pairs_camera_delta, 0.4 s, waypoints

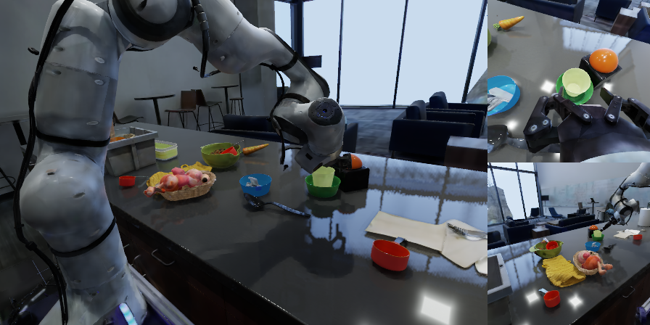R 273 25 850, 29 39 88, 95 1 -31, 84. Camera 436, -7 -94 -34

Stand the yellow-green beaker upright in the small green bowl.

position x=-24 y=-52 z=-48 rotation rx=-0.1 ry=-1.1 rz=+1.1
